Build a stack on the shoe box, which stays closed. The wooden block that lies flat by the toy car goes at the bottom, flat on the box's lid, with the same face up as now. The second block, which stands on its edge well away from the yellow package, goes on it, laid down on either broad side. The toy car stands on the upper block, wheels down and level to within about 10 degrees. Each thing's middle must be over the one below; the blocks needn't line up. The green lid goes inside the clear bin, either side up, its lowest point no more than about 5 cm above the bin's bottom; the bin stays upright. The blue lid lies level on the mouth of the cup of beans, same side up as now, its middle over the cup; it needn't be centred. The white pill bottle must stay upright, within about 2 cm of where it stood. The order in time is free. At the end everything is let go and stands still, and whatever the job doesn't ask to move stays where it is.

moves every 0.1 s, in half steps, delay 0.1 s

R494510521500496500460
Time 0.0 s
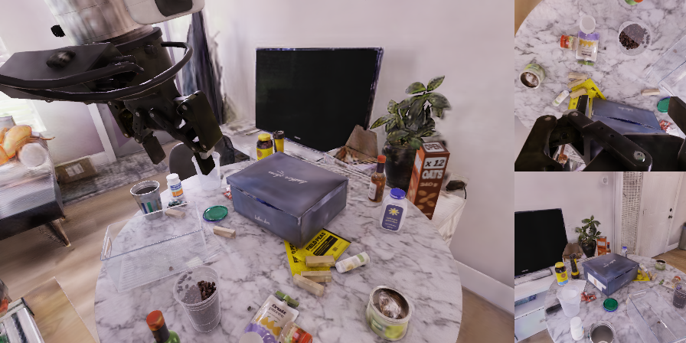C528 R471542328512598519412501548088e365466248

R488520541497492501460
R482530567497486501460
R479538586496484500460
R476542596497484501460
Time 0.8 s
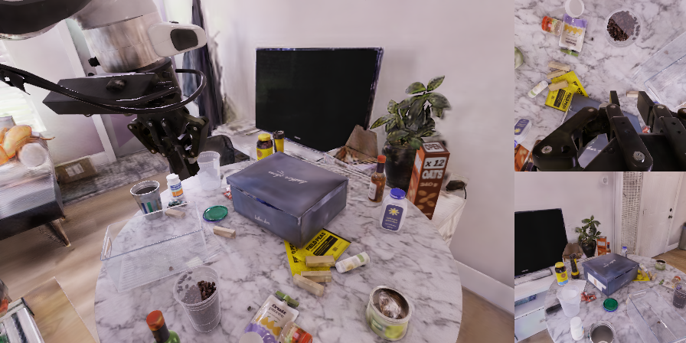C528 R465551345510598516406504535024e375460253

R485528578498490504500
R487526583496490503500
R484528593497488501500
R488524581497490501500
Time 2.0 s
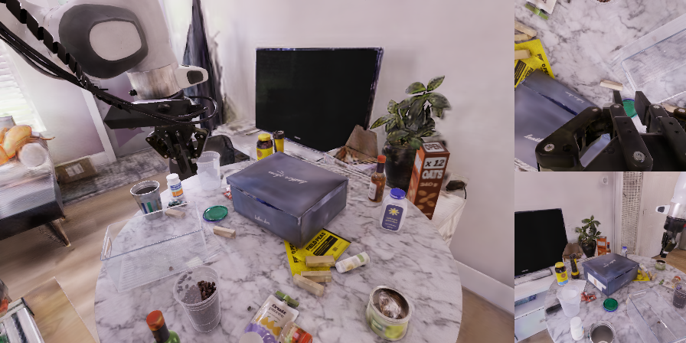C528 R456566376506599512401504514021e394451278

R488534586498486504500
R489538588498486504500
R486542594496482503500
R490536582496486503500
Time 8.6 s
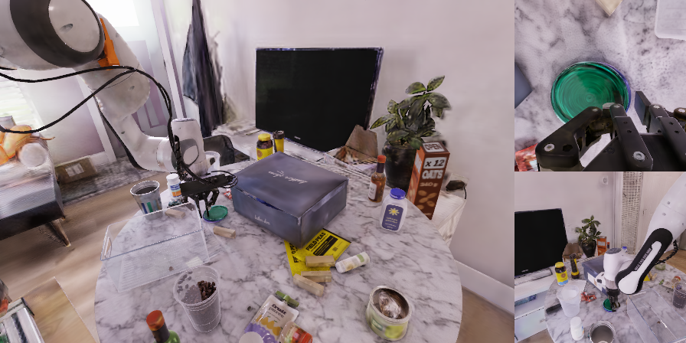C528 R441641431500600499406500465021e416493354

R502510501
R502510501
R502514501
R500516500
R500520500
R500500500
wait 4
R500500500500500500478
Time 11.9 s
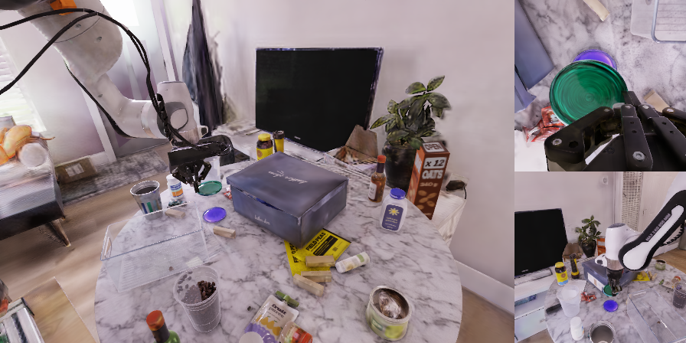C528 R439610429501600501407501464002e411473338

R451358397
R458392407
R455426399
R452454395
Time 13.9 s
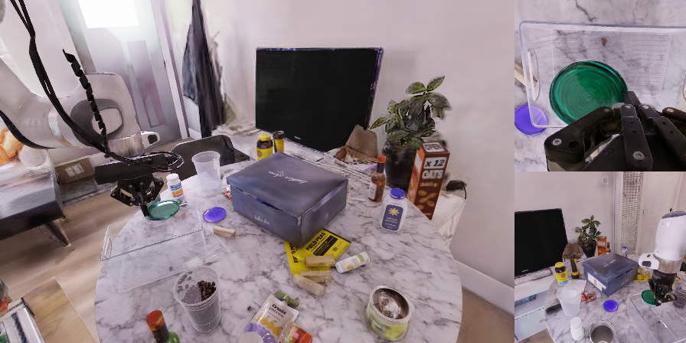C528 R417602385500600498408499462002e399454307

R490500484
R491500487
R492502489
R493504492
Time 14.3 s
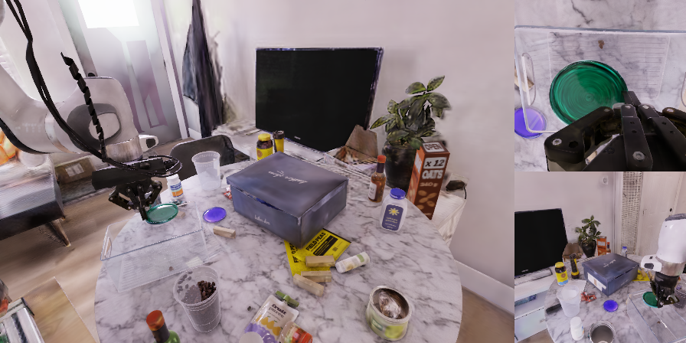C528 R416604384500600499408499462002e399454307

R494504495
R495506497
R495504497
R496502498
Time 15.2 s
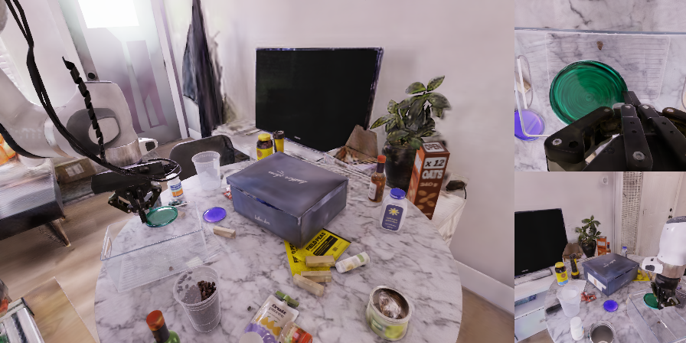C528 R415605383500600499407499462002e400454308

R498496499
R499496497
R501496498
R502496496
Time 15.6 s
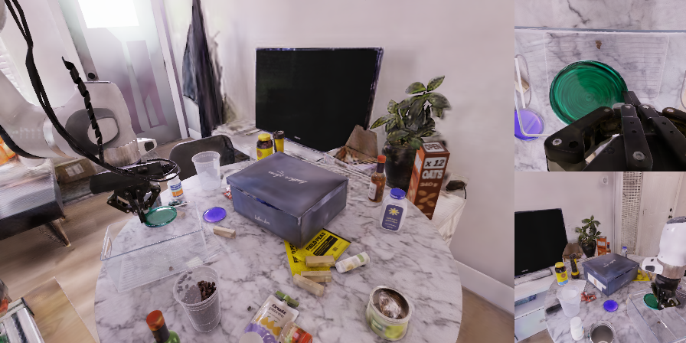C528 R415605383500600499407500463002e399454308

R504494497
R503494499
R501494498
hold
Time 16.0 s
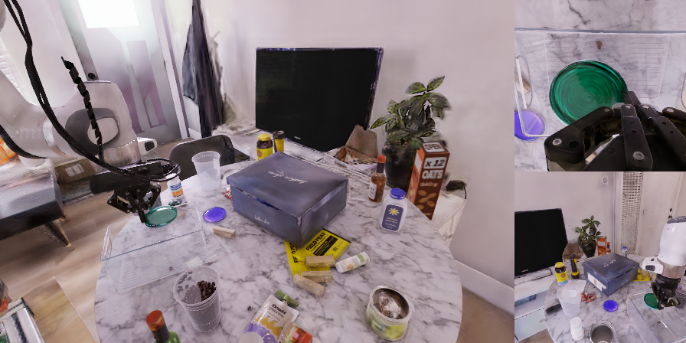C528 R415605383500600500407500463002e399454308

hold
hold
hold
hold
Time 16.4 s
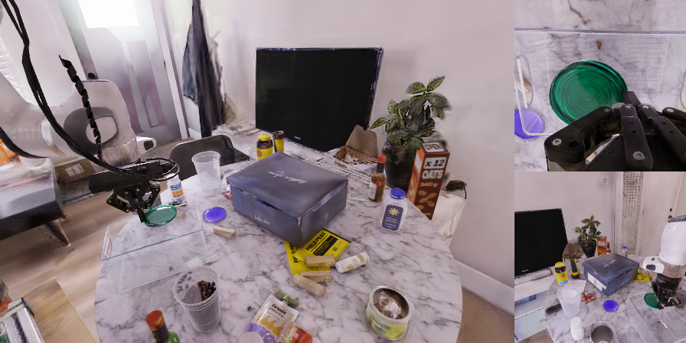C528 R415604383500600500407500463002e399454308

hold
R499522502
R499544502
R498574504
R500600504
R499606506
R498614508
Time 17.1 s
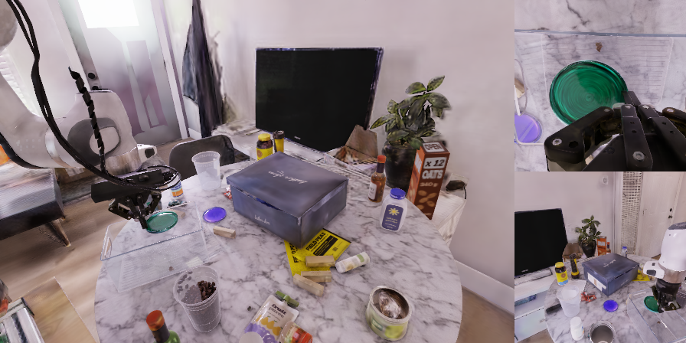C528 R415613382500600500407500462002e401457314

R499614511
R501610516
R503588521
R503580521
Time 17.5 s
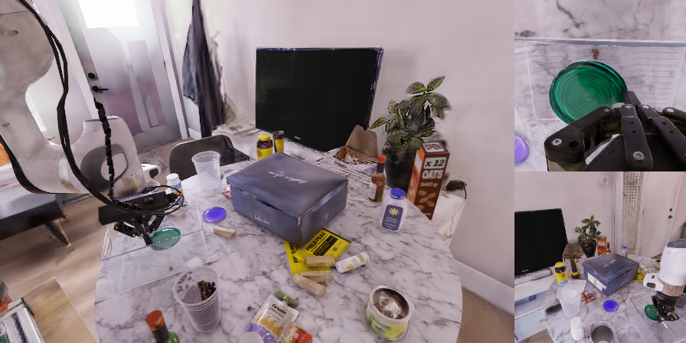C528 R414624381500600500407500462002e404462325

R504572522
R503566520
R502556519
R503550517
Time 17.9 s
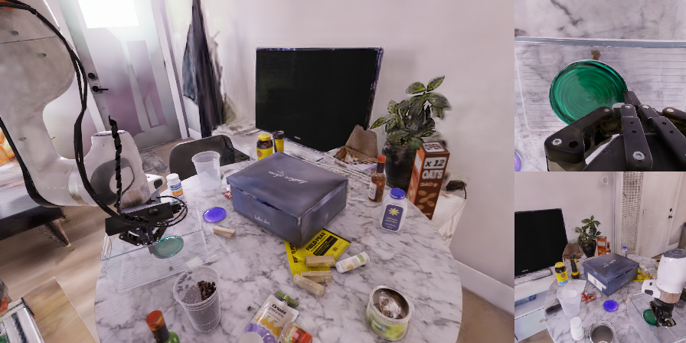C528 R415632381500600499407500462002e406467333

R503546517
R503542517
R502538514
R502538514
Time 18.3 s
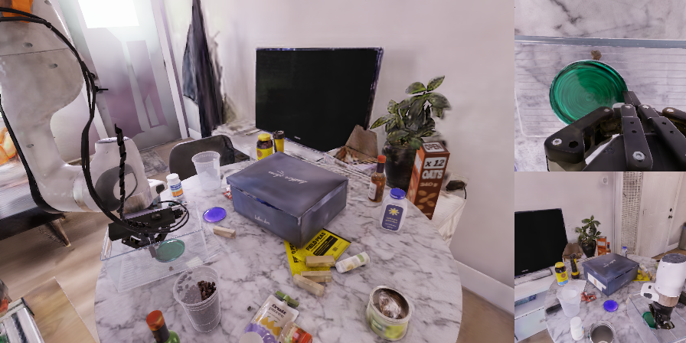C528 R415636382500600499407500462002e407470337

R502538514
R502536514
R503536513
R503530513
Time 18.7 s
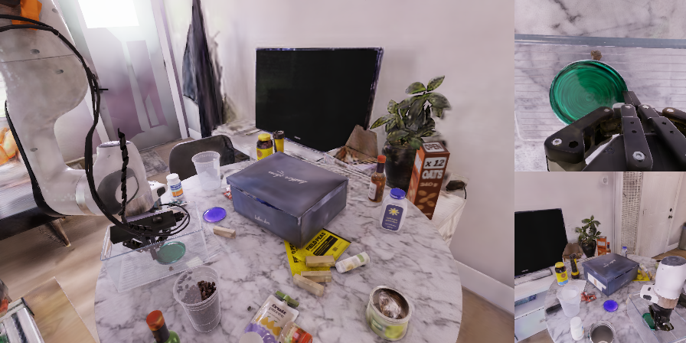C528 R415638382500600499407500462002e407472339

R503526513
R503524513503500499519
R501522512503500499519
R501520512500500500518
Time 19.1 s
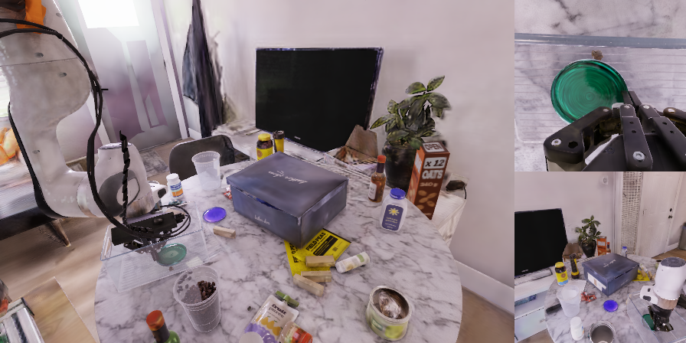C528 R415639382500600500408500462013e407473340

R500520509500502500508
R501514507
R500508504
hold
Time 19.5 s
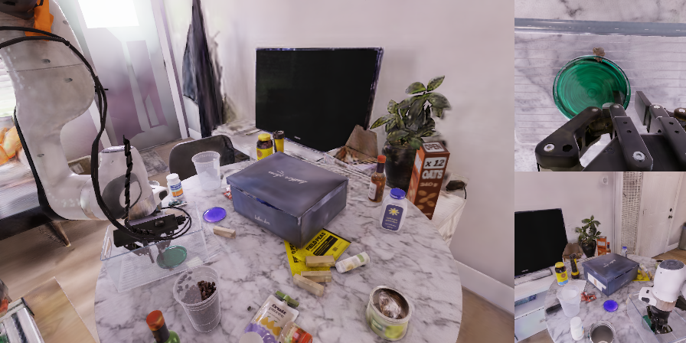C528 R415641383500600500407500462022e407475342

hold
R500496500
R500496500
R501496498
R501496498
R501496498
R499496497
R499496497
R499496497
R499496497
R499496497
R499496497
R499496497
R499496497
R499496497
R499496497
R499498497
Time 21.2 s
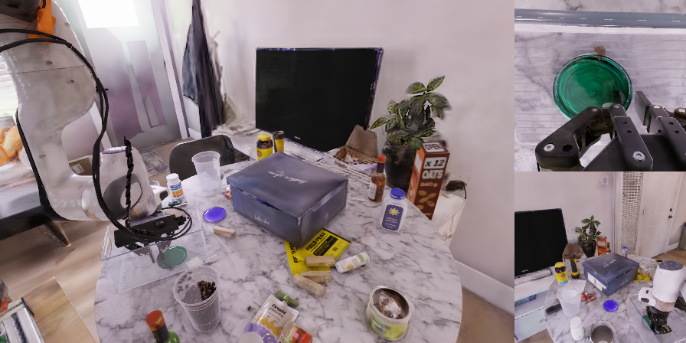C528 R415642384500600500407500463022e407475343

hold
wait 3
R500480500
R500462500
R501426498
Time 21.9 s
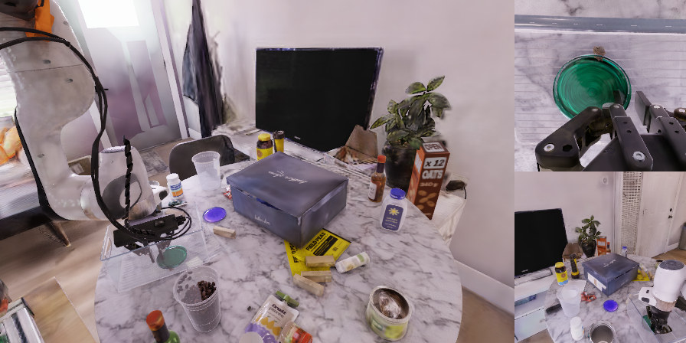C528 R415640384500600501407501463022e407473340

R500396496
R498362495
R497340492
R506342505499508502500
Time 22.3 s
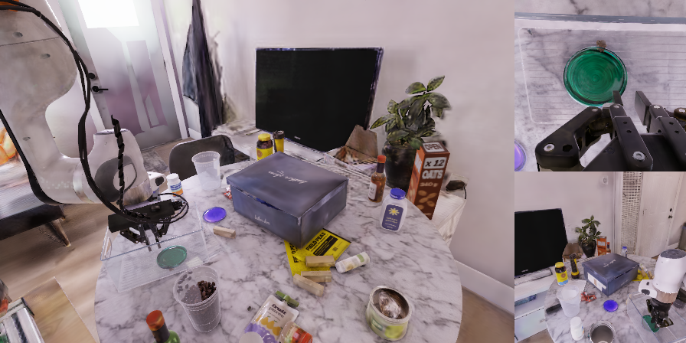C528 R415626385501600500407501462022e404464329

R516350517499516502500
R525386540499528502500
R529418557498538504500
R526454558498536504500
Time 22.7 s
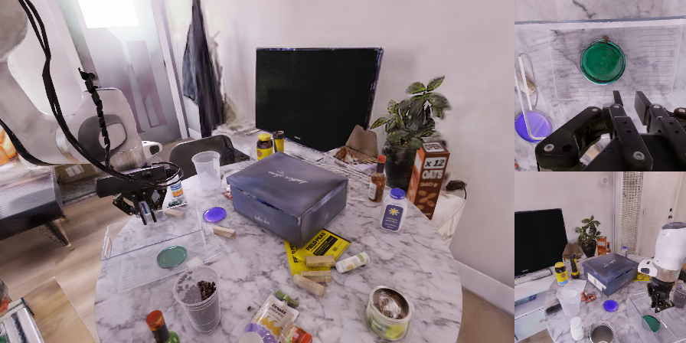C528 R418606389502600501404502472022e401456313

R528474573497540505500
R534486583497542505500
R530494578497538505500
R536502588497540505500
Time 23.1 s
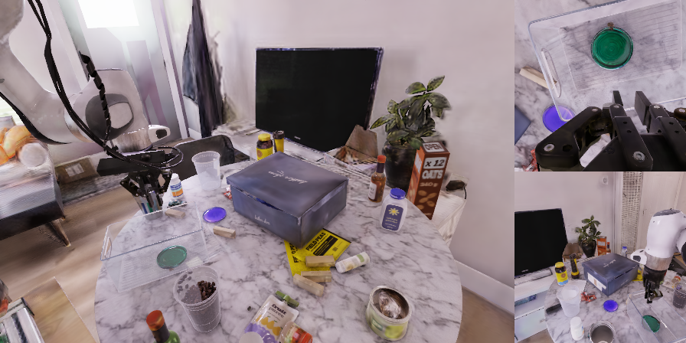C528 R422599397503600502400503490022e401456313

R538508593496542507500
R533512586496538507500
R536516592496540507500
R538522598496542507500
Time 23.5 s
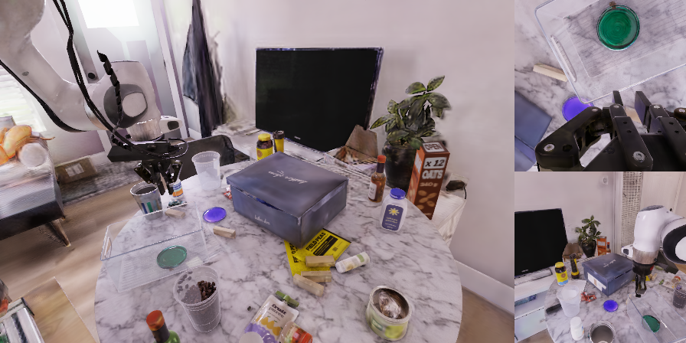C528 R427598407503600502400502509022e403458318

R532522588496538507500
R533532593496540507500
R533542598496542507500
R527544588497536505500
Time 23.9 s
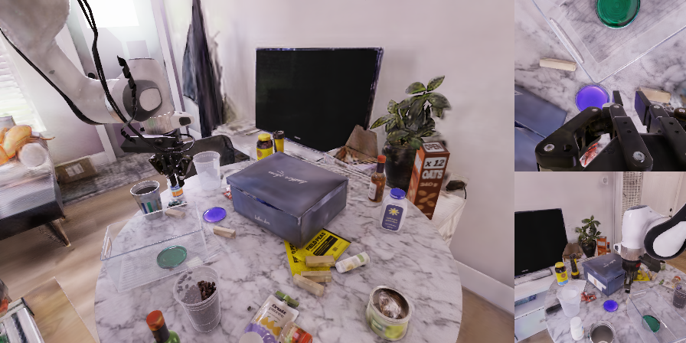C528 R433598417502600502404502529022e406462326

R526558590495538504500
R524568589495542506500
R520566580496538507500
R521576578496540507500
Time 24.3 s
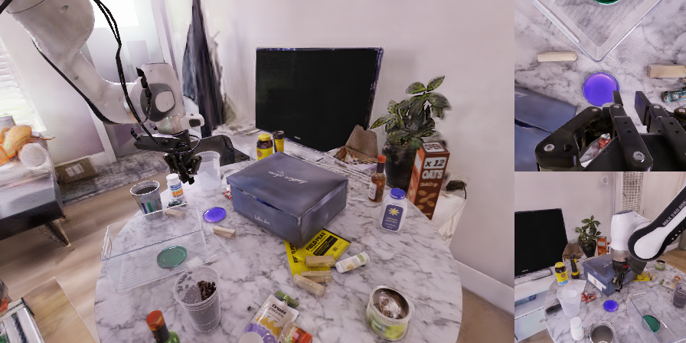C528 R437603427502600501411502546022e408468334

R522586576497542505500
R517580567497536505500
R516590566497538505500
R517598565497542505500
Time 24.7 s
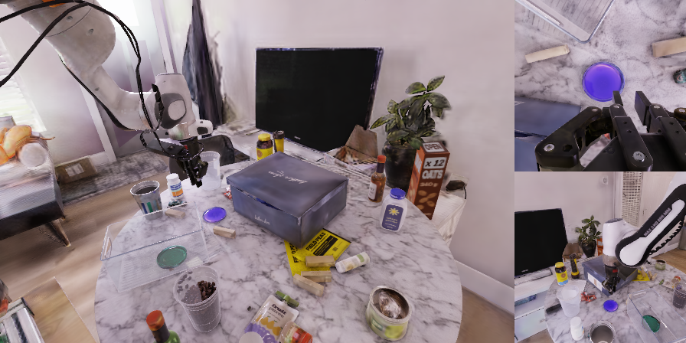C528 R440610434502600501420501560022e409475342

R513590558497536505500
R513598554497538505500
R510598550500536504500
R509586545500532504500
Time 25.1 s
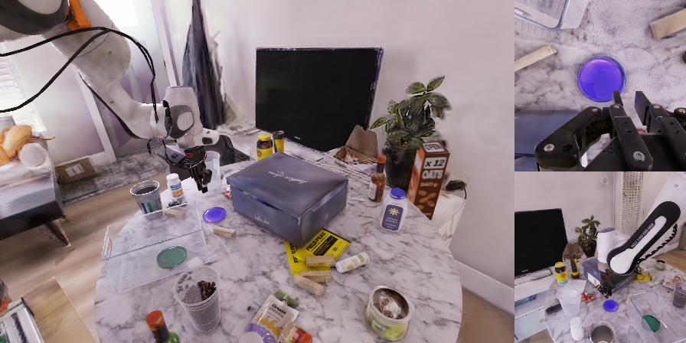C528 R443621439502600500434501575022e410484350

R505582538500522504500
R505576534501514503500
R502570530501510503500
R501560525503506504500
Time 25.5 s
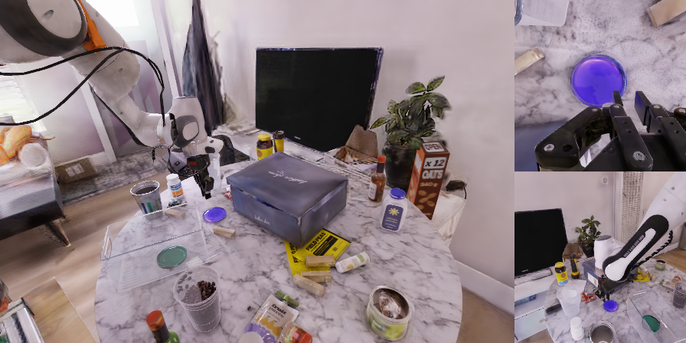C528 R444628442502600499441502580022e411491354

R500554522503506504500
R499550520502504505500
R497550519
R498546517
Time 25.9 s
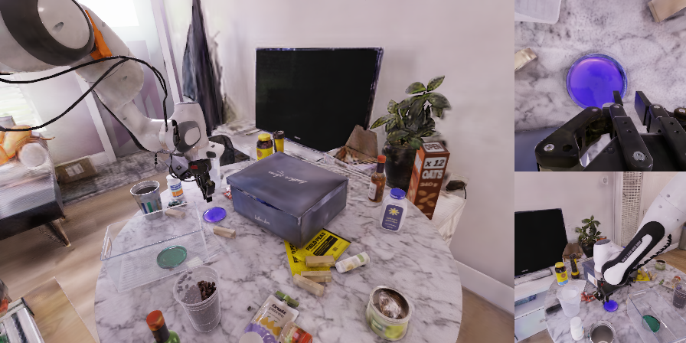C528 R444632443502600499441502581022e411494355

R498546517
R498548517
R499546515
R499544515
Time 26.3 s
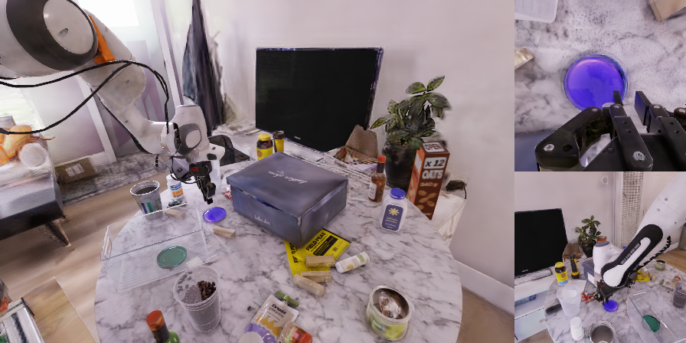C528 R444634443502600499441502581022e411495356

R497540514
R497536514
R497532514
R497532514
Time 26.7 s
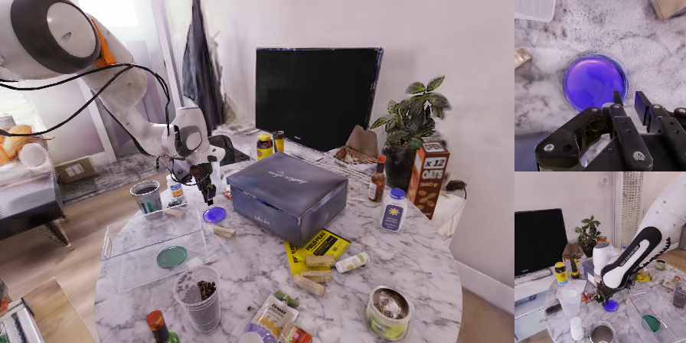C528 R444635443502600499441502581022e411497357

R497530514
R498528513
R500522509
R499512506
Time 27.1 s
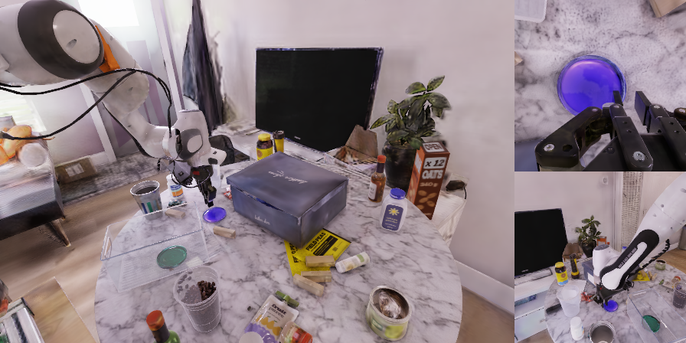C528 R444638444500600499443501582022e412499358

hold
R500496500
R501492498
R499494497
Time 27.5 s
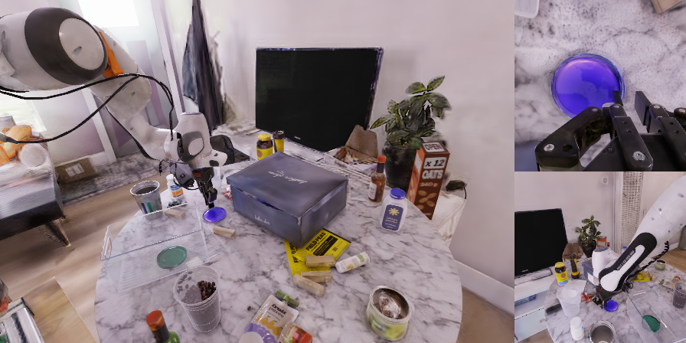C528 R444640445500600500443500582022e412501359

R498494495
R496494494
R496494494
R496494494
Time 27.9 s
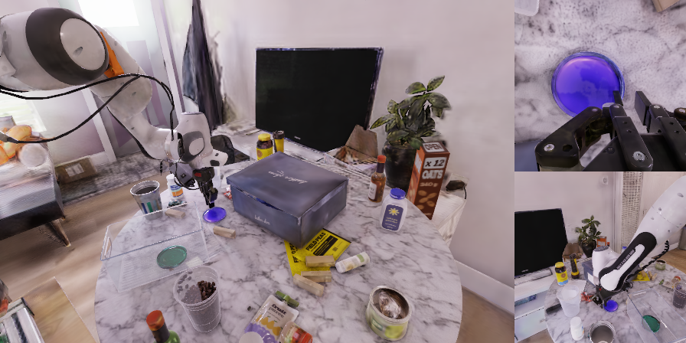C528 R444640446500600500442500582022e412501359

R496494494
R498494495
R499496493
R497496492
R497498492
R497500492
R498500495
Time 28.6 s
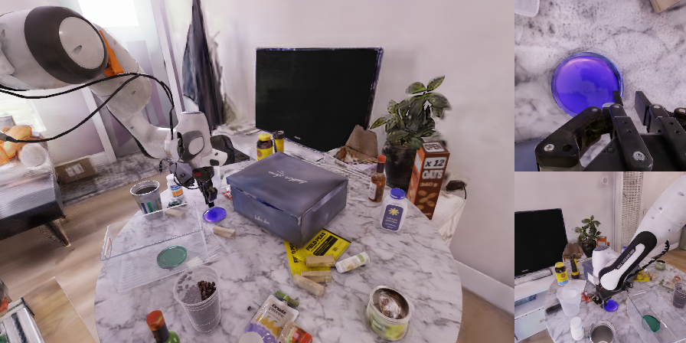C528 R444639445499600500442500582022e412500359

hold
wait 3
R496504498
R495510497
R493512496
